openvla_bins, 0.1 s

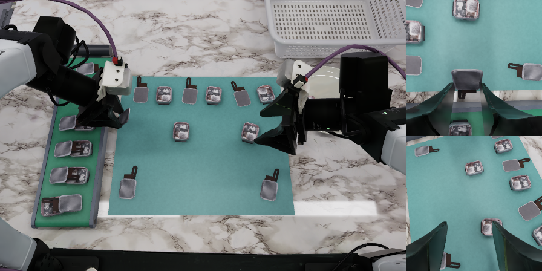R 115 -22 630, -91 -3 42, 24 -86 45, 59. L -178 -41 686, 73 31 61, 2 88 -47, 34. Camera 704, 1 -40 -92

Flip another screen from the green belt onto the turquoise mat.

122 128 126 130 120 127 172 137 134 124 128 142 122 67
